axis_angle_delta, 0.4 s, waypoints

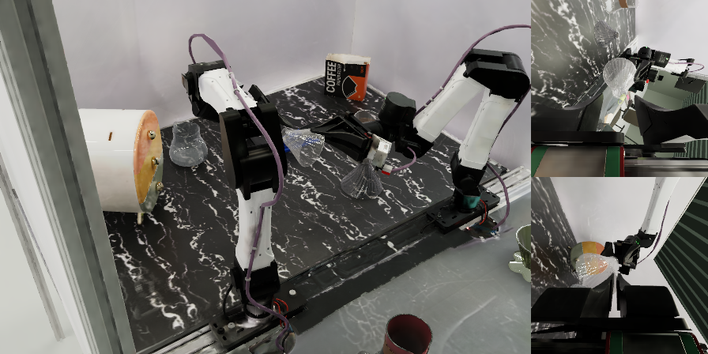R 187 29 251, 0 98 18, -8 -18 98, 5. L 225 112 261, -6 -85 -52, -17 -51 84, 60. Camera -616 690 938, 66 -43 -62, -54 -84 0

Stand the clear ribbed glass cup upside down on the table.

right position: 0.0 0.0 0.0; rotation: 0.74 -0.67 -0.01 0.1; gripper: 0.0
left position: 0.4 -1.4 -0.7; rotation: 0.24 -0.81 0.54 1.2; gripper: 6.0
